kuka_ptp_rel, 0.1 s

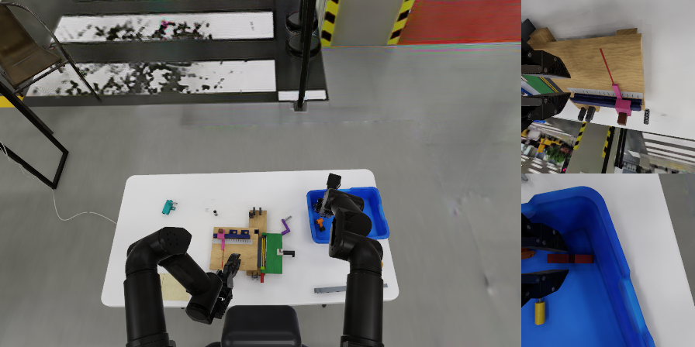R joints -97 -12 165 -46 179 26 -15, 598 -272 30, 25 -7 -96, -28 -96 0, 27. L joints 83 163 25 -124 -109 -25 -78, 376 97 79, 79 -27 -56, 59 4 81, 22. Camera 55 -30 1339, 49 2 -87, 1 -100 -2

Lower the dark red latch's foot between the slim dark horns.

R: PTP_REL {A1 0.03, A2 0.04, A3 -0.19, A4 0.10, A5 -0.10, A6 0.11, A7 0.04}
R: GRIP(27.7)
L: GRIP(22.4)
